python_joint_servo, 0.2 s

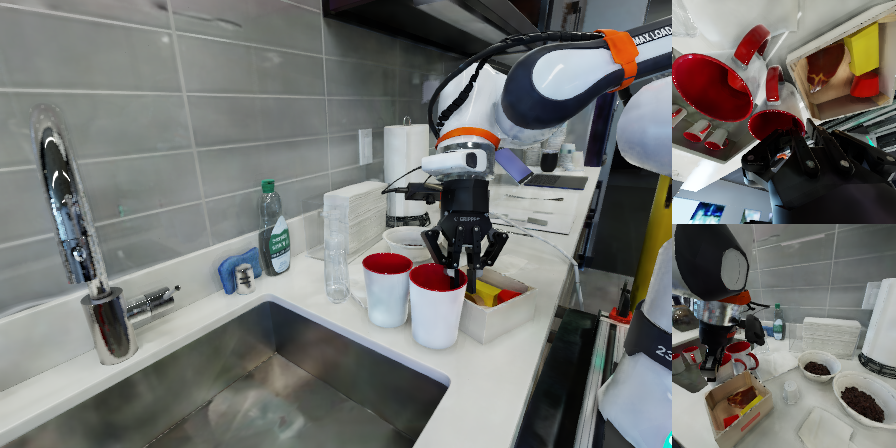R joints -130 69 96 -165 -56 109 -107, 256 -14 94, -18 32 -93, -73 -68 -9, 22. Camera 92 452 354, 65 -70 -31, -74 -67 -4
arm.servo_j([-2.267, 1.200, 1.669, -2.875, -0.973, 1.903, -1.873])
arm.gripper.move(0.022)

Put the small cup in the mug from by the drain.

arm.servo_j([-2.286, 1.216, 1.726, -2.867, -0.924, 1.858, -1.886])
